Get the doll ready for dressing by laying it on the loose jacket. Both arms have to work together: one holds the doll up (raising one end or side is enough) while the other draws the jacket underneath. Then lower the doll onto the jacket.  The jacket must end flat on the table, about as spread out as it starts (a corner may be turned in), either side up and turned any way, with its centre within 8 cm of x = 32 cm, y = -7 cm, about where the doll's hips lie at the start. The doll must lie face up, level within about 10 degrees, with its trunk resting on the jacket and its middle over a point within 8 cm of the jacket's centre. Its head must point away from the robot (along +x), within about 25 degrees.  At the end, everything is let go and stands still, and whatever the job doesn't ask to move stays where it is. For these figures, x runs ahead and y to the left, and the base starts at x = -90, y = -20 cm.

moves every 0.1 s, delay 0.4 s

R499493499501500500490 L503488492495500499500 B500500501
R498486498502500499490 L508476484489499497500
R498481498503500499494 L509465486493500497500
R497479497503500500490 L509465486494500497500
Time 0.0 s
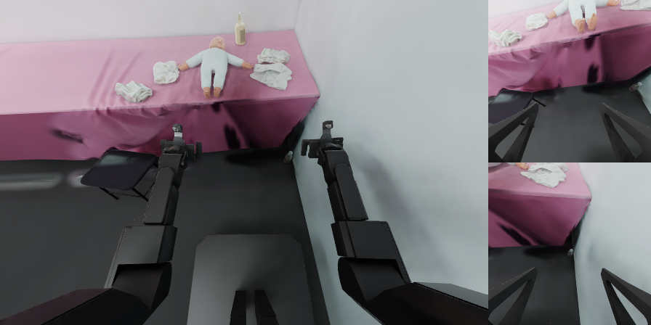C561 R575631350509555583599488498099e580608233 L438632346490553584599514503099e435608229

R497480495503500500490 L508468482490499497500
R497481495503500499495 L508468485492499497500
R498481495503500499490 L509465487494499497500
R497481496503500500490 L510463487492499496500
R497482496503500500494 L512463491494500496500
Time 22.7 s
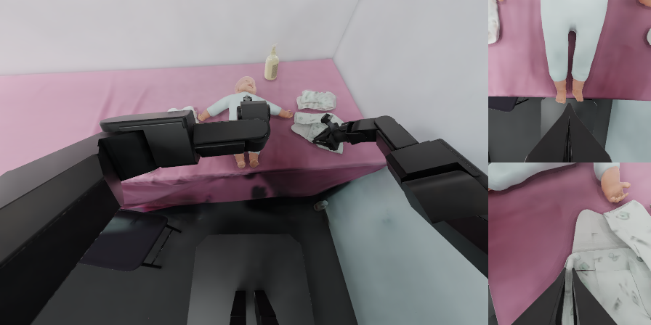C560 R576638357444576533552500586009e610573274 L502607333496596528600501509000e440558305

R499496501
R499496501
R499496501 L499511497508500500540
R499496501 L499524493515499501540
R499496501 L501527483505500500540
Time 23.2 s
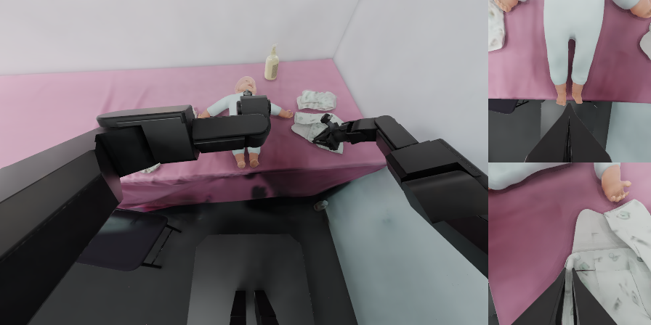C560 R576637357445577533552500586009e610573274 L502605335496596529600501509000e440557305

R499496501 L501528482502500500540
R499496501 L500514496511500500540
R499496501 L501519490509500500540
R499496501 L502518486502501500526
R499496501 L502511492503500499512
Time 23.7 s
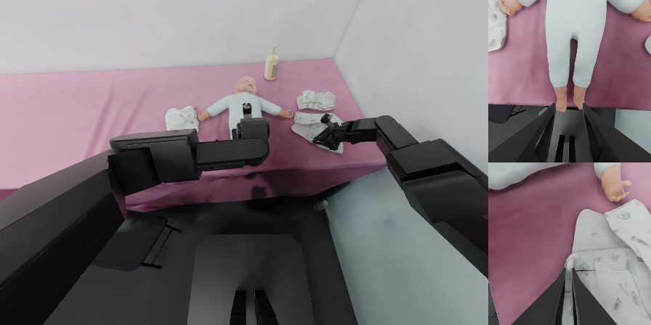C560 R576637357445577533552500586009e610573274 L501612333494590544600502510050e440568299

R499496501 L501506499506500499500
R499496501 L502513492503500499500
R499496501 L502513491502500500500
R499496501 L502508495503500500500e502522478
R499496501 L503507496504500500500e503525474
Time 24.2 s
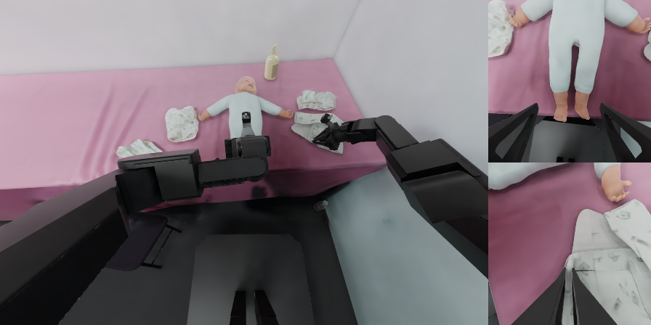C560 R576637357445577533552500586009e610573274 L501618333493582557599501511099e440577292

R499496501 L502517490499499499500
R499496501 L502511494501500500500
R499496501 L502503499e503511487
R499496501 L503502498e504508490
R499496501 L504506495
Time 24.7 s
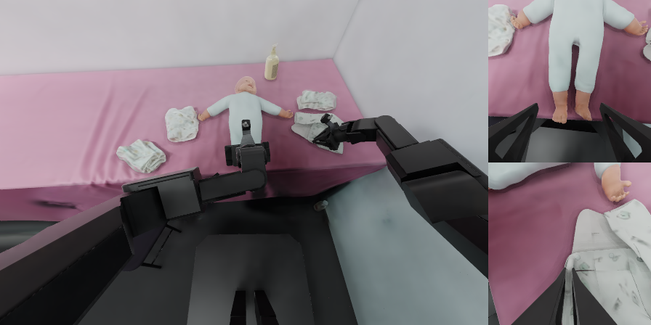C560 R576637357445577533552500586009e610573274 L501622330493577563599500510099e440587283

R499496501 L503503498
R499496501 L503502498
R499496501 L503501499
R499496501 L502500499
R499496501
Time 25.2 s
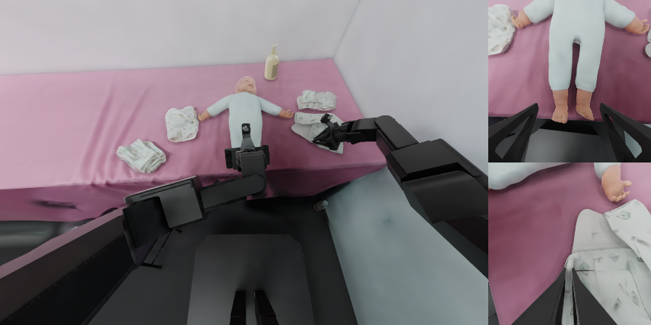C560 R576637357445577533552500586009e610573274 L500623330493576565599500511099e440591278

R499496501
R499496501
R499496501 L501511502
R499496501 L502522504
R499496501 L499521499e506517477
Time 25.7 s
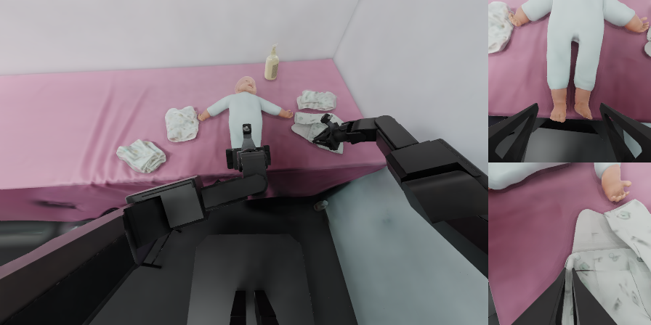C560 R576638357445577533552500586009e610573274 L501623330493576564599500511099e441591277

R499496501 L498518499e505514479
R499496501 L498516503
R499496501 L498518503
R499496501 L498512501
R499496501 L498510501
R499496501 L500508502
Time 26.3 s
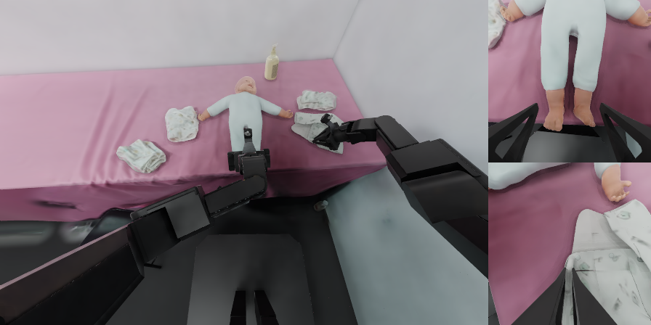C560 R576638357445577533552500586009e610573274 L502630331494576565600500510099e443596270

R499496501 L499510501
R499496501 L499510500
R499496501 L499510500
R499496501 L499509500
R499496501 L499507500
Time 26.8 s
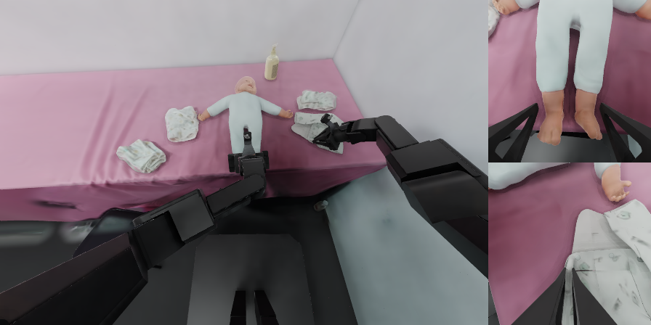C560 R576638357445577533552500586009e610573274 L502635332494576565599500510099e444598267

R499496501 L500504500
R499496501 L500502500
R499496501
R499496501
R499496501
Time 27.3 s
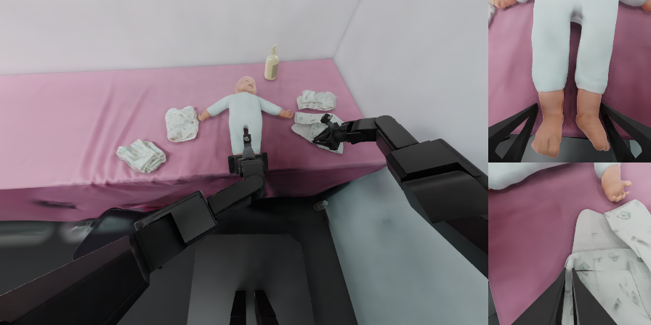C560 R576637357445577533552500586009e610573274 L501638333493576565599500510099e445599266

R499496501
R499496501
R499496501
R499496501 L500503499
R499496501 L500505499
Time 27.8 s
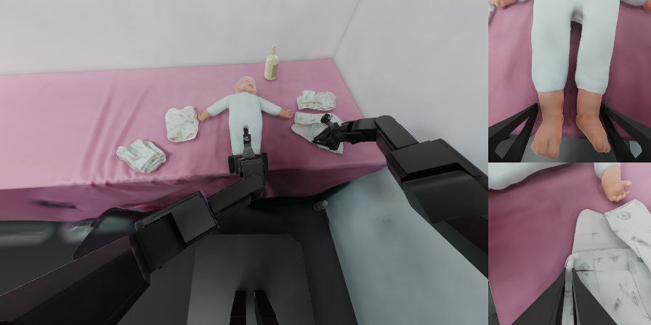C560 R576637357445577533552500586009e610573274 L501639333493576564599500511099e445599266

R499496501 L500505499500500500460
R499496501 L499502499500500500460
R499496501 L499501500499500500460
R499496501 L499501500499500500460
R499496501 L499500500500500500460
R499496501 L499500500500500500460
R499496501
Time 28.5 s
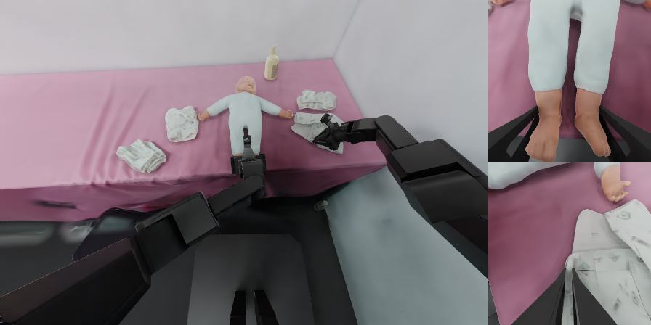C560 R576637357445577533552500586009e610573274 L502640333494576565599500510082e445600265

R499496501
R499496501
R499496501
R499496501
R499496501
R499496501
R499496501
R499496501 L500493499498500500490
R499496501 L500485499496500500490
R499496501 L501471502495501501490
R499496501 L500460506495501501490
R499496501 L500447512495501500490
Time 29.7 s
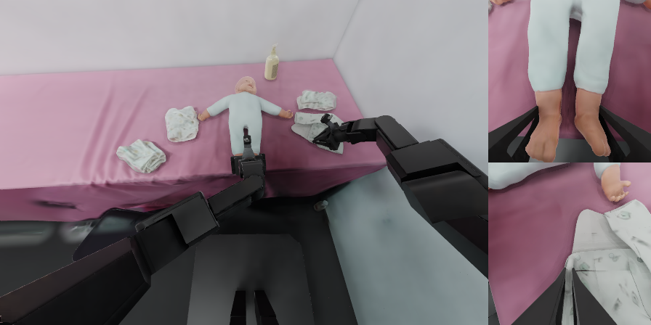C560 R576637357445577533552500586009e610573274 L502640332494577564599499511082e445599266

R499496501 L500440514494501500490e493464546
R499496501 L499436519493502501490e491418580
R499496501 L501437520492501500490
R499496501 L493433533498504505490
R499496501 L498453525503502502490
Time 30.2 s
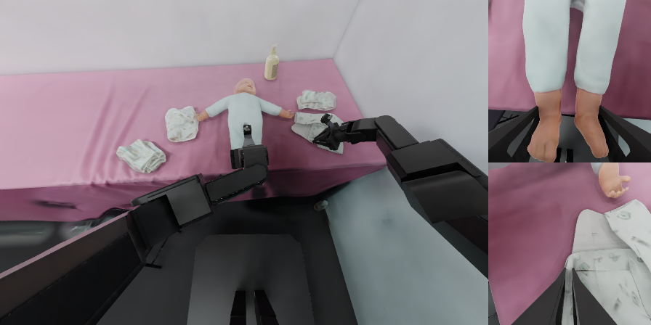C560 R576637357445577533552501586009e610573274 L502627329494589546599501512082e443588280

R499496501e499494501 L498477510504501501490
R499496501 L498475507496501501490
R499496500 L499469508496501501490
R499496501e499494502 L498449525499500501490
R499496502e500495502 L498446526493499500490
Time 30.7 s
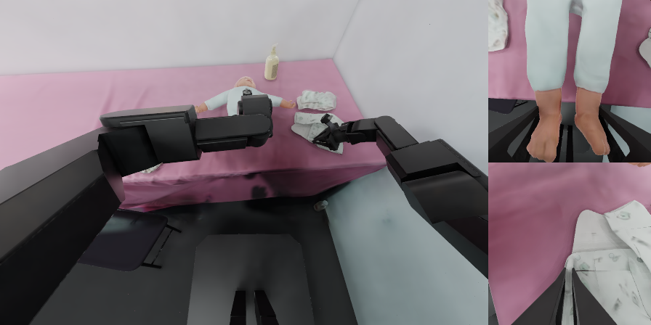C560 R576638357444576533551500586009e610573274 L502605336495595531599502512081e441554307

R500497501 L497438535493500501490
R500496501 L497441538494499501490
R500496501 L496447538495498501490
R500496502 L498450538495498501490
R500496501 L498467528
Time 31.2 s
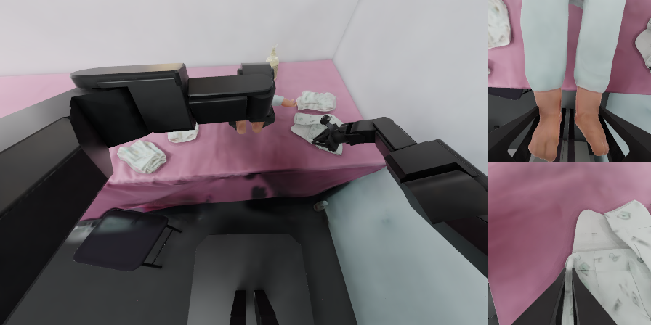C560 R576639357445576533552500585009e609573274 L503592338496599511599503510081e442537312

R500496501 L499482517504498502490
R500496502 L499495506503499502490
R500496502 L500495505503500502490
R500496502 L500495505503500501490
R500496501 L499494505503500501490
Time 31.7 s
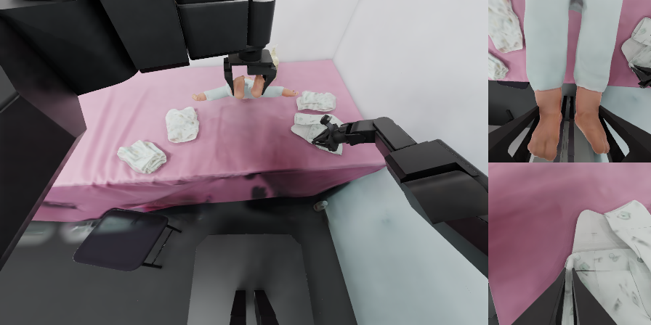C560 R576639357445576533552500585009e609573274 L502573350497600496599504510081e445514315

R500496501 L499494505503499501490
R500496501 L499494505
R500496502 L499495504
R500496502 L500496503
R500496502 L500498501
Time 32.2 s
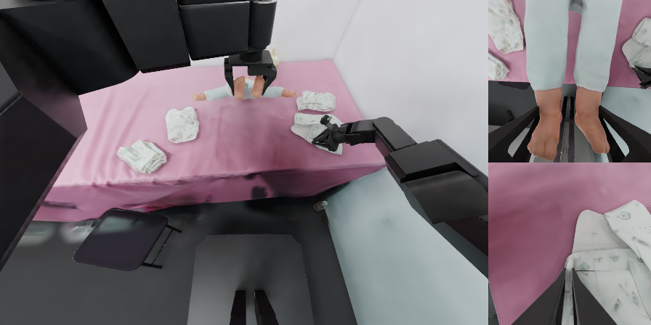C560 R576639357445576533552500585009e609573274 L502573350496600497599504510081e445514315

R500496502
R500496502
R500496502
R491490502
R482483504
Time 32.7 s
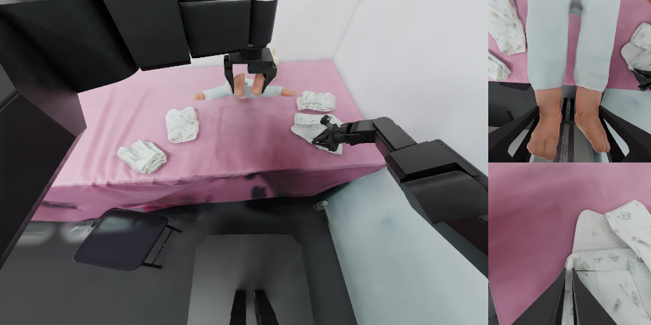C560 R576639357445576533552500585009e609573274 L502572352495600499599505510081e446513315

R468484506502501502492
R455486509504501504492
R447485510505501505492
R448486510504501504492
R451486510504501503492
R453485510504502504492
R452485510504502504492
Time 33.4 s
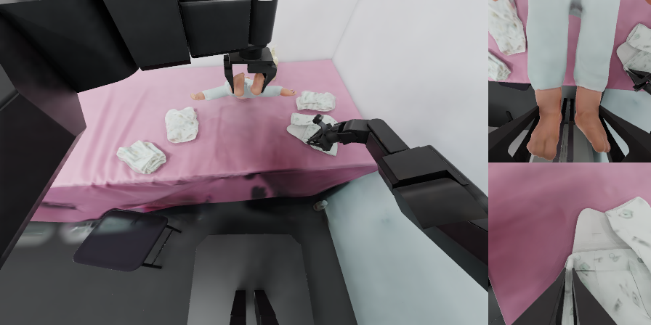C560 R568639357449579533556502583009e606578271 L502572352495600499599505511081e446513315

R453485510504502504492
R454485511504502504492
R455485512504502503492
R457485513504502502492
R457485512503501503492
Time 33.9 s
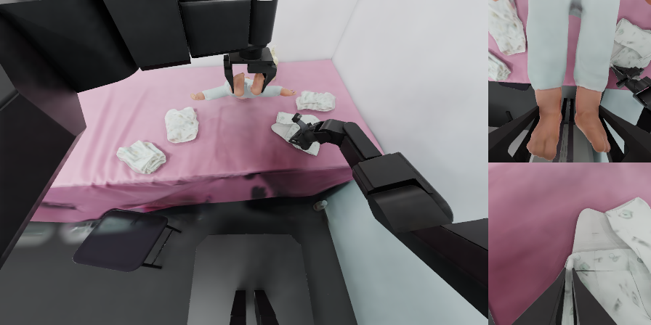C560 R549639359451579536560501580009e596586271 L502572352495600500599505511081e446513315

R456485513503501503492
R457484515504502502492
R458484516503502502492
R459485517503502502492
R461485520503503501492
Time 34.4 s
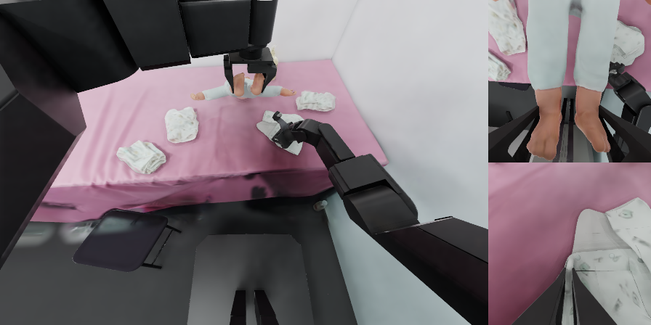C560 R530639362451578539565502576009e583590273 L502572352495600500599505511081e446513315

R461485519503502502492
R460485518503502502492
R462485519502503501492
R464485518502502502492
R475485515503501502492
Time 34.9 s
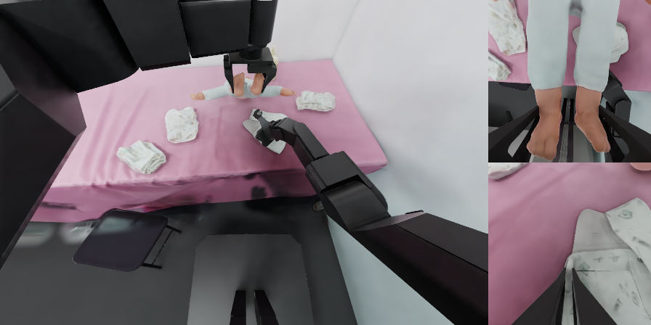C560 R511640365454578542568501573009e570591277 L502572352495600500599505511081e446513315

R482485515503502501492
R484485516503502501492
R482484516503501502492
R483485513503501502492
R488485513503501501492
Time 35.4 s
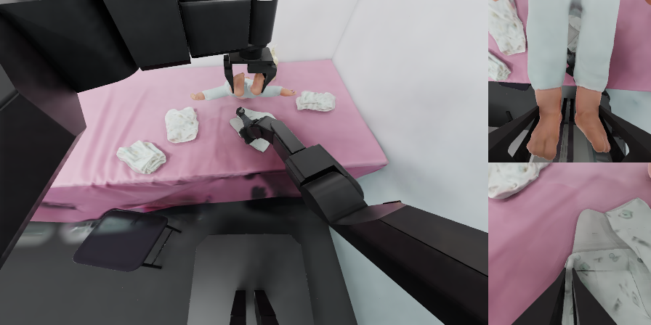C560 R496640368455578543571502570009e558589282 L502572352495600500599505511081e446513315

R489484513503501501492e497487513
R490484513503501501492e498487514
R492485512
R493484514503501502492
R491484514502501502492
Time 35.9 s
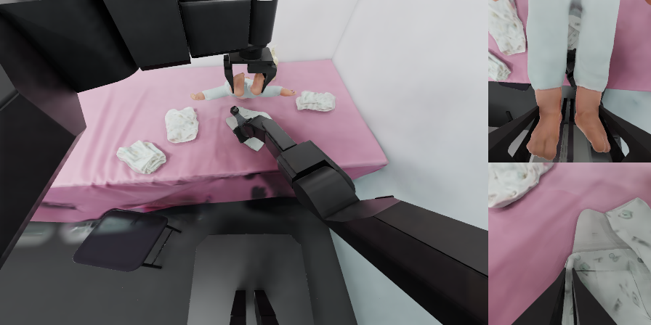C560 R490640370456578545573502568009e553587285 L502572352495600500599505511081e446513315

R493484512502501502492
R495484511503501502492
R497484510503501502492
R497484510503500502492
R497483511503500503492
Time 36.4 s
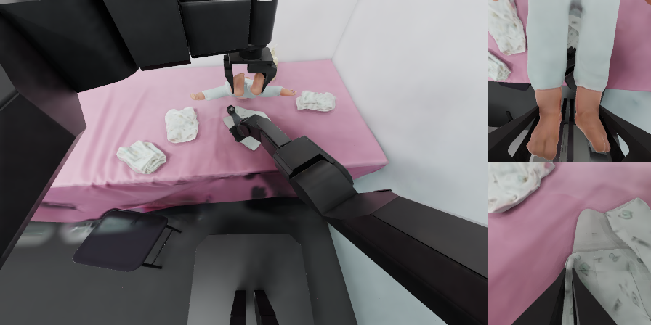C560 R487640371457579544573501568009e551584288 L502572352495600500599505511081e446513315

R497483510503500502492
R498485509502500502492
R498486508
R499490506
R499495503
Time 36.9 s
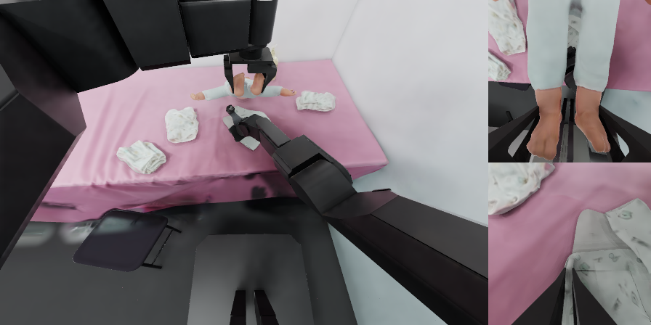C560 R487640372457578545573501568009e551584288 L502572352495600500599505511081e446513315

R500497501
R500497501
R500497501
R500497501
R500498501
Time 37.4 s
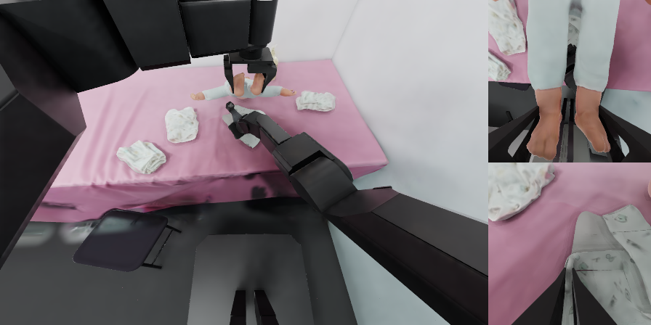C560 R486638374456577546573500568009e551583289 L502572352495600500599505511081e446513315

R500497501
R500498501
R500498501
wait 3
R500499500500501500526
R500499500500501500526
R499499499501500500521
R500501498
R500502498
R501503498
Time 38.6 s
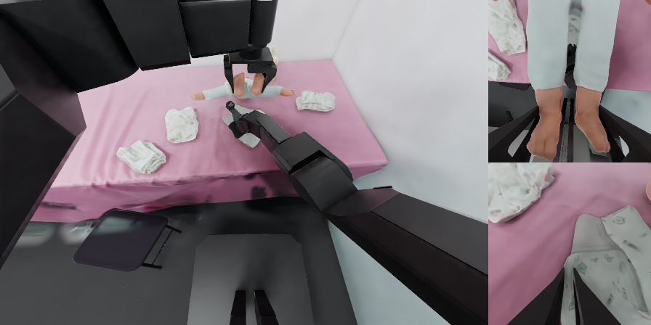C560 R486637374456577546573501568021e551582289 L502572352495600499599505511081e446513315

R501503498
R506491493
R511478489
R518471487
R526472488503502502500 Le502487499
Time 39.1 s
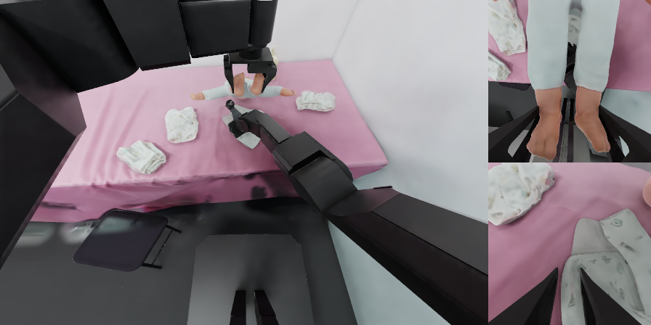C560 R486636375456576547573501568033e552583289 L502572352495600499599505511081e446513315

R531481486503504502500 Le503485499
R531487483503504503500 L498495502
R527491487502503502500e527509481 L500497502
R530494487502503501500e528508482 L500498502
R533497484503502499500 L500499502e504484499
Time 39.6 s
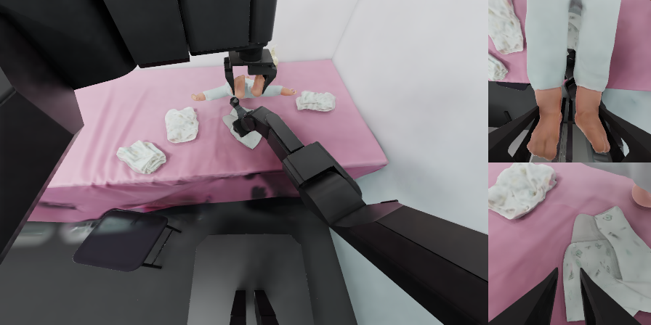C560 R493628368457577547574500567033e559590281 L502573351496600498599504511081e446511314

R530499480502502501500 L500498501e505481498
R532501480501503501500 L499495502
R535496483502504501500
R534495484501504501500
R534497483501504501500 Le504486498
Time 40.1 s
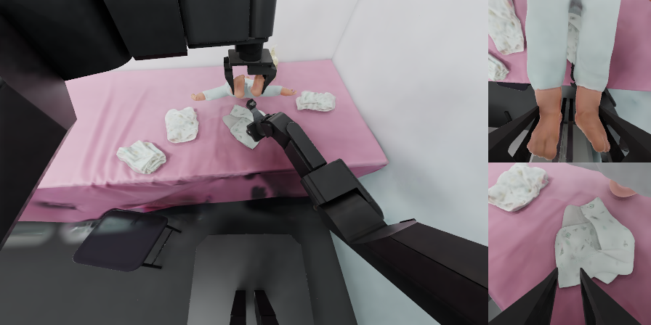C560 R507625360458575551577500564033e571595271 L502573351495600499599505511080e446508314

R534497483502504501500 Le505485498
R534498482502504501500 L499496501
R534498482501504501500 L500506495502500500490
R534497482501503501500 L500513491504500500490
R534497484502503501500 L501517486503501499490
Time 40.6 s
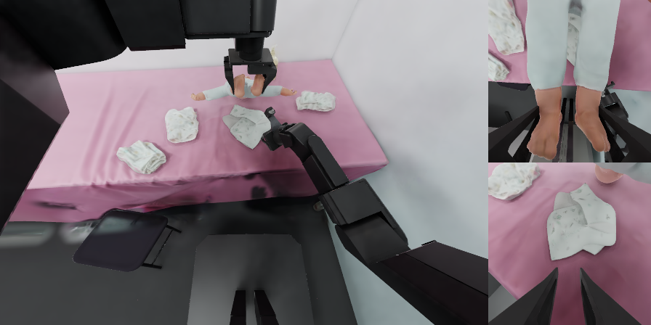C560 R522625352460574555581500559033e581599258 L502572352495600499599505511080e447505314

R534498483502504500500 L502527480504502499490
R533498482501504500500 L500533477506502498490
R532497481501503501500 L500538473506502498490
R532491485502504501500 L499537474505502499490
R528486486503505500500 L499538476505502499490
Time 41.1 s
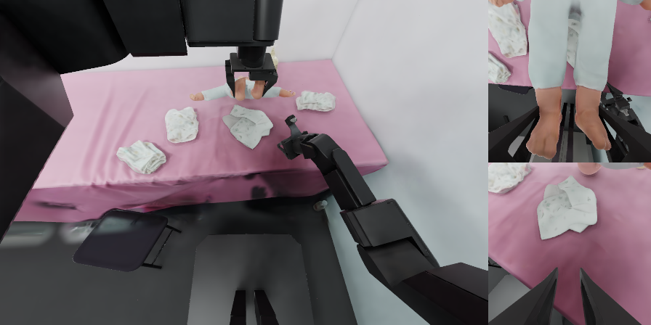C560 R539625343463572559585500553033e592599245 L502577350493599510599506512080e447510314

R523481487504504501500 L499539476506502499490
R515486491502502501500 L498527480
R517501492502503500500 L498535487505501500490
R510492496 L498518490504500500490
R514504490499502500500 L497539479500500500490
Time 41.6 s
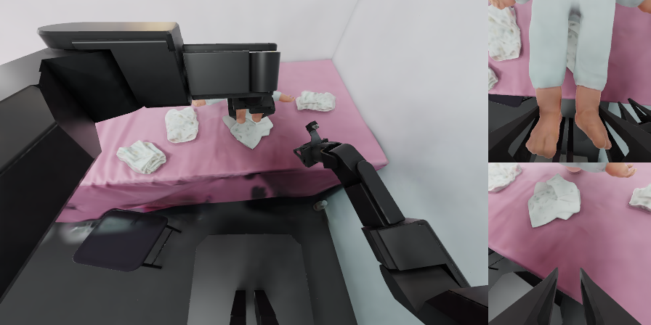C560 R551623336465570563588501548033e599598234 L502592342493597525599504512080e443527314

R513495495 L497515487e497509495
R511491498 L497500492
R503485499e499490498 L497489495
R508490496502502500500e500487491 L497512491502500500490
R510486496e502486492 L497506490e496505495
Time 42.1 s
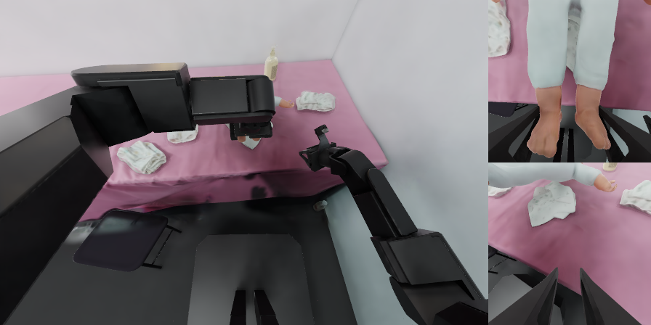C560 R556622333466567566589501545033e601597228 L503607338493594535599503511080e442539312

R508488494e502488494 L497506484e496502496
R509482496501502500500 L498508490502500500490
R514483495503503501500 L497523492508500500490
R516489491502503500500 L497536484505499500490
R510495493 L497528483
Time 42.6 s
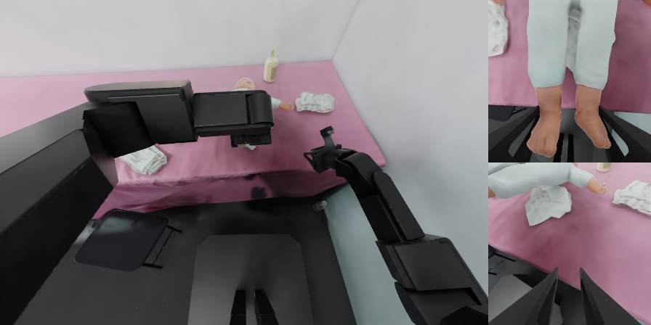C560 R560622331467567567590501543033e603597226 L503612337494592538599502511080e443547311

R507494496 L498521488500500500490
R508494497 L498520492502500500490e498523486
R510494496501501500500 L497523491502500500490e498526484
R509495496 L499522486499500499490
R505497496 L498515490
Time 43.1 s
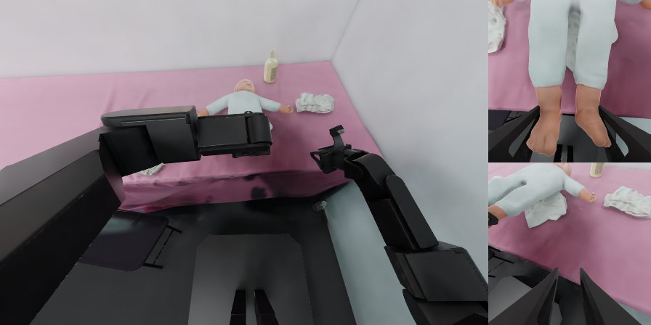C560 R564618329469565569592501540033e604596222 L503621335494587548599501511080e442558306

R505496498500501500500 L498514491499500500490
R504497498 L498513492
R503497498 L498515492499500500490
R503498498 L497514493
R504498498 L496515492500499501490
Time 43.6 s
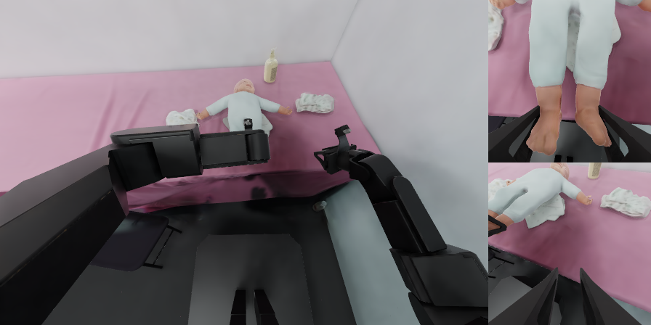C560 R567616328470565570592501539033e606595221 L503627335494584554599501511080e442565302

R504498498 L496514491e499509492
R504498498 L496512491
R503498499 L497508493
R503498499 L496508493
R503499499 L497507493
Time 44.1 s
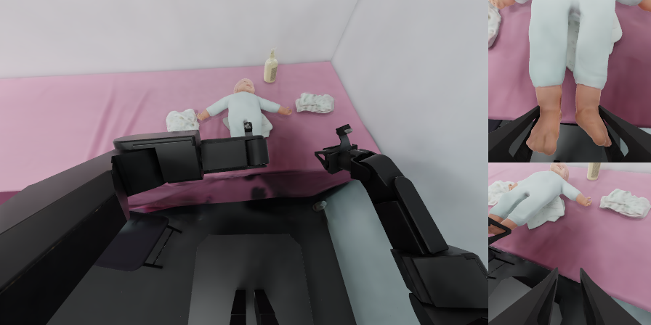C560 R567615328470564570592501539033e606595220 L503631335494582557599500511079e442568301

L497507493
L497507493
L497507494
L497506495
L497505495
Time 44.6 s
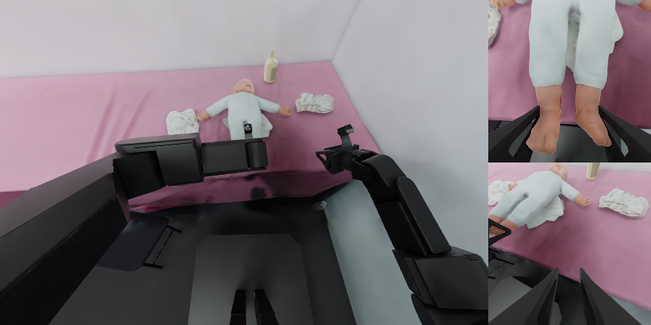C560 R568615328470565570592501538033e606594220 L503631334494582557599499512079e442569300

L498504496
L499503496
L499502497
L500501497
L500500498
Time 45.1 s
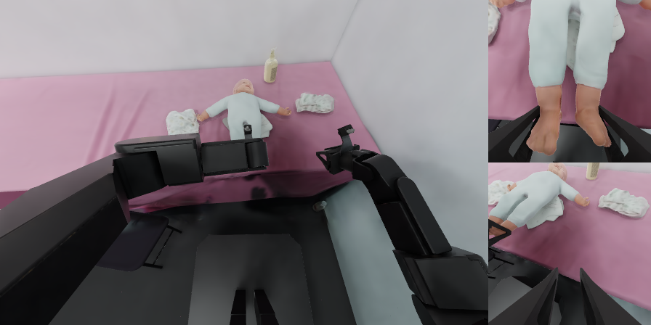C560 R568615328470564570592501538033e607594220 L503632334494582556599500512079e442570300

hold
hold
L501499499500501500522
L501499499500501500522
L501498501500501499519
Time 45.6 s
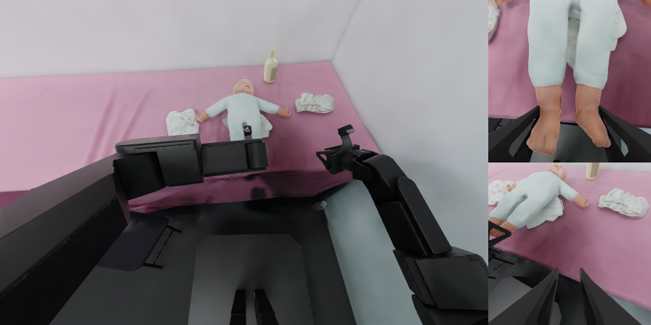C560 R568615328470564570592501538033e607594220 L503633333493583556599500512079e442570299

L502494505
L500494506
L499494505
L499495504
L500481502499500499500
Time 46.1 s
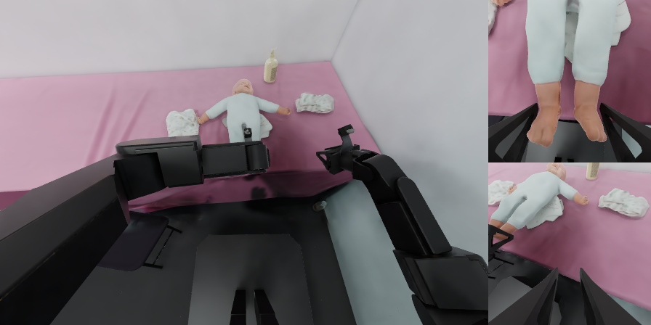C560 R568615328470564570592501538033e607594220 L503634331493584554599501511099e442570299

L501466500496501499500
L502455501495503497500
L497457505497503497500
L494471508
L496488501
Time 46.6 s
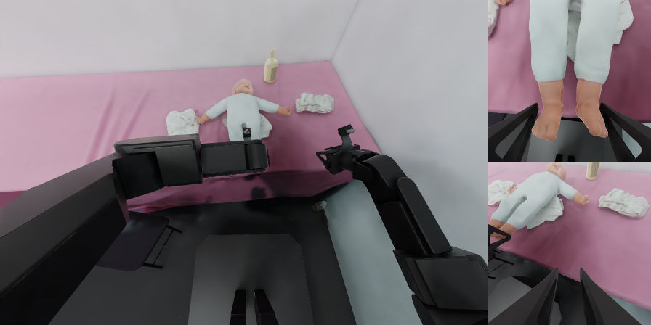C560 R568615328470564570592501538033e607594220 L502632330493586550599502512099e441568300

L493484491496504500500
L483473487493507500500
R500503500 L468464491496510500500
R500504500 L462465491497511500500
R500504500 L475481490498507501500
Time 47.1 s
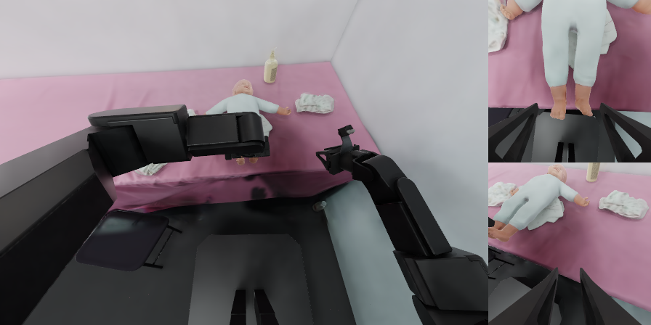C560 R568614327469564571592501539033e607594219 L501619329497590543600499508099e435552307

R500504500 L492492495500503501500
R500504500 L506501495
R500504500 L506501496
R501503500 L506501496
R501502501 L505500497
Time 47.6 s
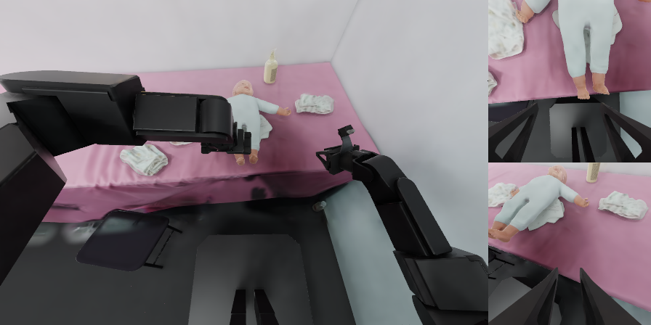C560 R569615328469564571592501539033e609594220 L488608327500592539600500498099e424539307

L504500497
L502500498
L502500498
hold
hold
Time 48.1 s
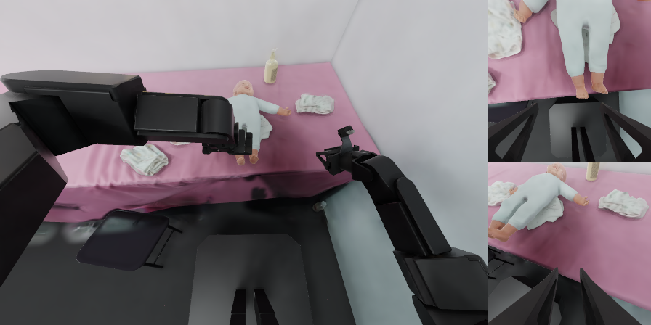C560 R570616328470564570592501539033e609594220 L489608326501592539600500497099e425539307

hold
hold
hold
hold
hold
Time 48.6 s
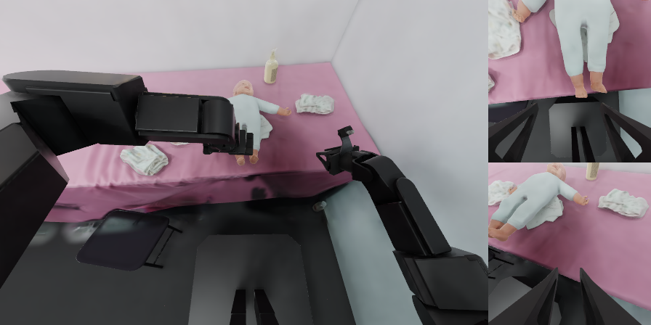C560 R570616328470564570592501539033e609594220 L490608326501592539600500497099e425539307

hold
hold
hold
hold
hold
